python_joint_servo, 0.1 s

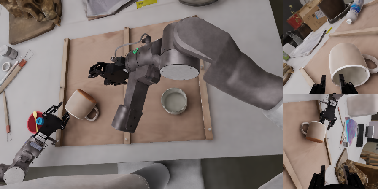R joints 42 58 -51 -125 -12 -23 46, 319 2 240, 12 83 -54, 20 52 83, 40. L joints 48 21 -14 -107 15 -40 -23, 295 226 67, 79 -59 -16, -57 -59 -58, 29. Camera 131 -218 706, 26 22 -94, -6 -97 -25
right.servo_j([0.734, 1.020, -0.882, -2.173, -0.212, -0.397, 0.805])
right.gripper.move(0.040)
left.servo_j([0.830, 0.363, -0.250, -1.863, 0.269, -0.697, -0.396])
left.gripper.move(0.029)

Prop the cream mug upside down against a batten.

left.servo_j([0.789, 0.351, -0.218, -1.877, 0.291, -0.658, -0.397])
